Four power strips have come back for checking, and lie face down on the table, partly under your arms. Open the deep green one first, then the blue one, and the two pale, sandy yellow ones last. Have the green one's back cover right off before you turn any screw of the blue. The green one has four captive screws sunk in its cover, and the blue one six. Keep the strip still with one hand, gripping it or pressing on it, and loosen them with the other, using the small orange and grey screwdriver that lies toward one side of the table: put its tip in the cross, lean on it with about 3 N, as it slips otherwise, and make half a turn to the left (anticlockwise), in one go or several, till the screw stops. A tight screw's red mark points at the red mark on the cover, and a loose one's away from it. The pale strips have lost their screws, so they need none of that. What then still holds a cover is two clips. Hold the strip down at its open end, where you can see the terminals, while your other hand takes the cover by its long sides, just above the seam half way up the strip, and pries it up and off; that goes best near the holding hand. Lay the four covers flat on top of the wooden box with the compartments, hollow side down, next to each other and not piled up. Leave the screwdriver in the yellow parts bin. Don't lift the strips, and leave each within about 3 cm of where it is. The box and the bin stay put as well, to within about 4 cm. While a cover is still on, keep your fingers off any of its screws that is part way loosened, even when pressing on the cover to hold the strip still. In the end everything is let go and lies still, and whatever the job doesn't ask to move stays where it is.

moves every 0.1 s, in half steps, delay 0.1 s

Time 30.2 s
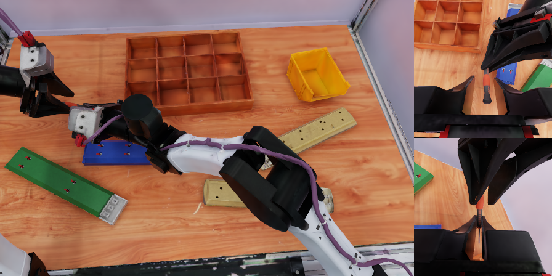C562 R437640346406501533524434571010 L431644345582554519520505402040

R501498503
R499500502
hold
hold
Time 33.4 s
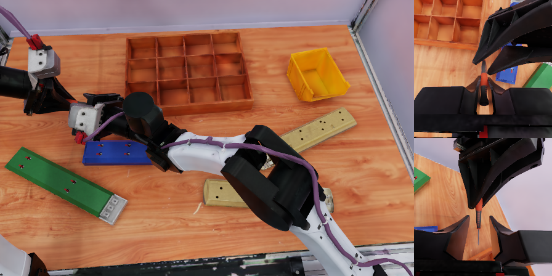C562 R437639346406499534526434570039 L431646345579559520521505402013

R503510499
R503508499 L503502497
R530510487498502499500 L503502497
R555512474496504501500 L503502497
R580512461493504502500
R562482472498504506500
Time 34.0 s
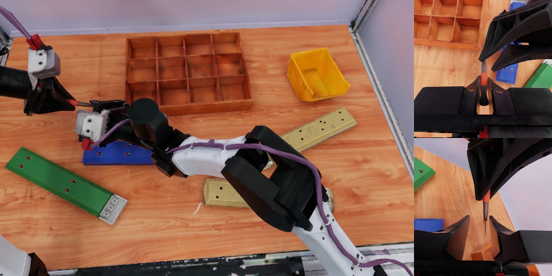C562 R444646342406505534523435572039 L431647345579559519521504402013

R546462471490512518500
R530460466481522525500
R528480454468532527500
R521490450461538527500
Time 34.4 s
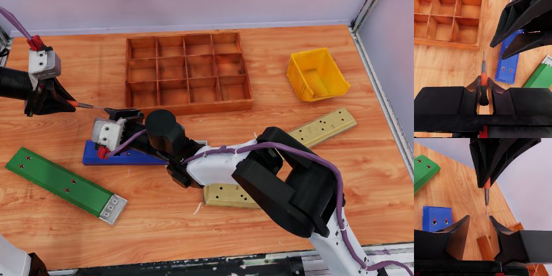C562 R450645338409501542533442575039 L431647345579558519521504402013

R511488442458540530500
R515488448458542530500
R523488457456546532460
R527490463456548532460
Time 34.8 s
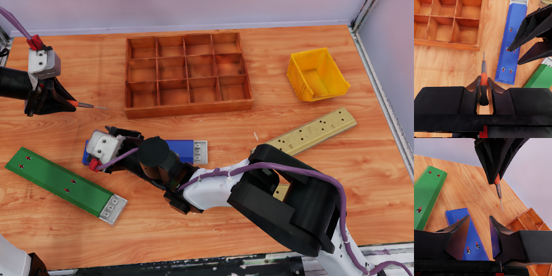C562 R449646328416502555550460577013 L432646345579558520521504402013

R528494461456548532474
R527498456456546530500
R528504454454546529500 L497500478497502516490
R530508455453546527500 L492498453494502530490
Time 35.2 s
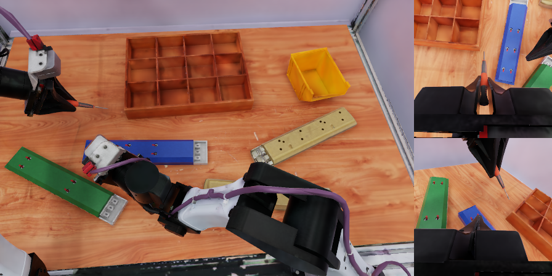C562 R451646322426502567565479573000 L432647344579558519521504402013

R532516454452546524500 L487496432492504544490
R535522453453546522500 L482484422494504557490
R535526451453546520500 L475480422494502561490
R535528451453546520500 L468490418489500564490
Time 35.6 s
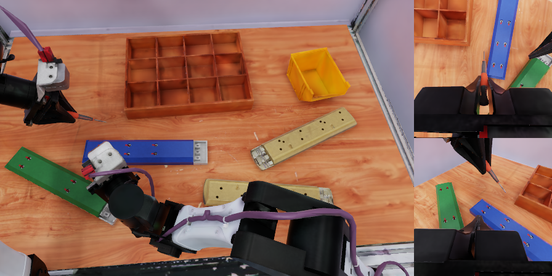C562 R453648314439509579579504561000 L432645333567573514515505401013

R535526451453548520500 L463498416487498563490
R533520452453548520500 L461502415485496564490
R528514453455548521500 L460500413485496564490
R531512451457548521500 L457496414487496565490
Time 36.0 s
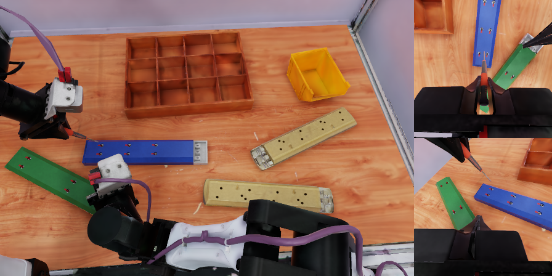C562 R454652306451522585587525544000 L431645321548588508511503401013

R534520450458548520500 L455494415486496567490
R540528450459548516500 L452494416489494566490
R539524465470538509500 L457494439490492554490
R542536476480532504500 L456494447494492549490
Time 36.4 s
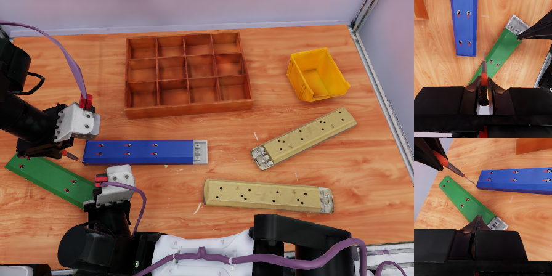C562 R455655299461534586588542523000 L430644311527596502507500400013

R542546487488524498500 L458494456496492545490
R539550492491522495500 L460496455496492543490
R533550490496518494500 L463492458497494539490
R530544491499514491500 L465488473500492532490
